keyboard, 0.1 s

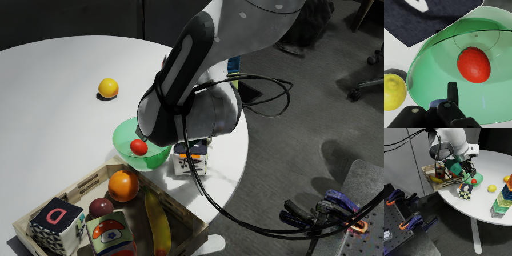R -92 712 789, -35 88 33, -66 1 -75, 55. Camera 830, 0 66 75, 100 0 0

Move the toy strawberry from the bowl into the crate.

> f2 w1
